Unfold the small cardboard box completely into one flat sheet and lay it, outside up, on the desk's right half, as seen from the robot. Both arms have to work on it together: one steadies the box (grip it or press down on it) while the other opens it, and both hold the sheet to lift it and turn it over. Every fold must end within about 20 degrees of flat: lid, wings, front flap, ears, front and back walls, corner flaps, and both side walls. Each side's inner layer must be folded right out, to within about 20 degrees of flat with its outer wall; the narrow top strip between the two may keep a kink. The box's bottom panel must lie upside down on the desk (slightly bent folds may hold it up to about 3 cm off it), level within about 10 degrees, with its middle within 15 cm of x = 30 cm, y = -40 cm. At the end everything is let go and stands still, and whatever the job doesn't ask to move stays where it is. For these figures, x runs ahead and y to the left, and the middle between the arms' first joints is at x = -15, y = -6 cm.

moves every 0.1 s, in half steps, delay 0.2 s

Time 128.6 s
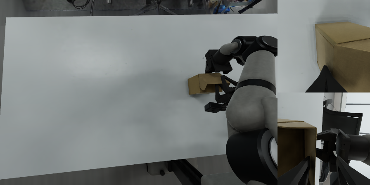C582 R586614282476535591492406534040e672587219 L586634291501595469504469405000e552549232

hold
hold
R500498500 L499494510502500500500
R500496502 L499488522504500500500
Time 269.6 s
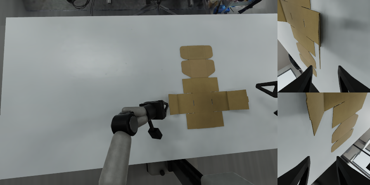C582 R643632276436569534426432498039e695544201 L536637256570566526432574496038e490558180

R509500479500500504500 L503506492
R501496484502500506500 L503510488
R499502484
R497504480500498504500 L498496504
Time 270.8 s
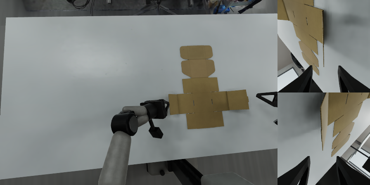C582 R646635267432565534430428497039e699546195 L536635258571565527433574498038e489560179

R499498490502500504500 L500498504
R497498492 L498496506
R499500490e509508489
R497498490500500504500e509508489
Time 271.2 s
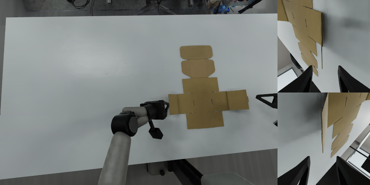C582 R646636265431564534431427497039e699547194 L537637256571565526433574497038e489561178

R503502488
R503504486
R501500492
R496494496
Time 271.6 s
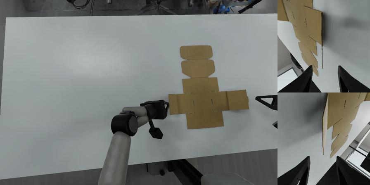C582 R646637263430563534432427498039e700548193 L537637256571565526433575497038e489561178

R496494498 Le498510496
R496494500 Le498510496
R496494500 L500506494
R496494500 L502506494
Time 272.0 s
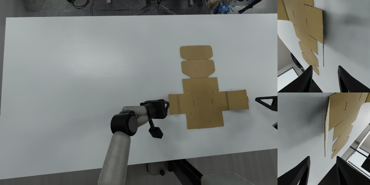C582 R646637263430563533432427498039e700547193 L536635257571565527433574498038e489562178

R498494500 L497496508
R498496500 L497494508
hold
hold
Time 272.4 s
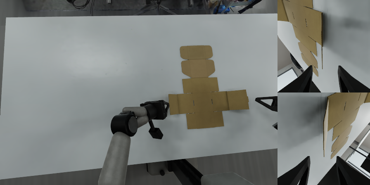C582 R646637262430563533432426497039e701547192 L537636257571565526433574497038e489562178

hold
hold
hold
hold
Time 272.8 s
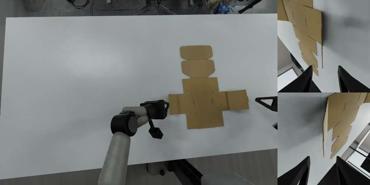C582 R646637262430563533433426497039e701547192 L537636256571565526433574497038e489562177

hold
R492508497500498502500 L510506497
R484514493 L518512495500500502500
R483518491 L520514495
R483518489 L516512499
R482514495 L516514501500498502500
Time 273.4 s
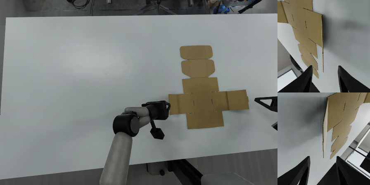C582 R645638261429562534433426497039e701548193 L539638255570566525432573497039e489563177

R484514499 L516514503
R482516501 L518510507
R484516499 L516508507
R484514499e506522500 L512510505
